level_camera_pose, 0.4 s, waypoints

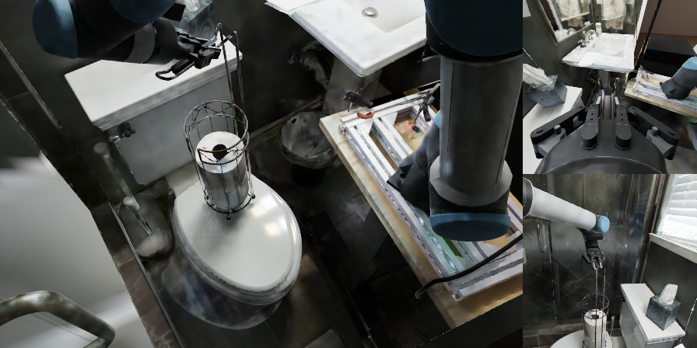R -104 470 594, 56 59 59, 71 2 -70, 24. Camera 1162, 0 84 55, 100 0 0
R474617399556559559571502430024

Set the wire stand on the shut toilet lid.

R474623398556559558571502430000
